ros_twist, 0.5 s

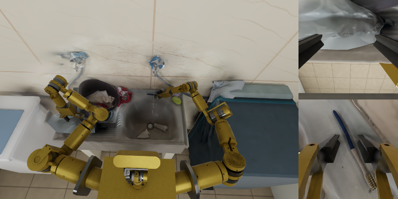R 677 -98 231, 36 49 -79, 84 -53 6, 36. L 346 495 328, 0 1 -100, 2 -100 -1, 91. Camera -126 -31 1387, 54 0 -84, 3 -100 2

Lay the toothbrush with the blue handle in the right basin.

right_twist: {linear: {x: 0.001, y: 0.003, z: 0.001}, angular: {x: 0.02, y: -0.02, z: 0.00}}
right_gripper: {position: 0.028}
left_twist: {linear: {x: 0.000, y: 0.000, z: 0.000}, angular: {x: 0.00, y: 0.00, z: 0.00}}
left_gripper: {position: 0.091}
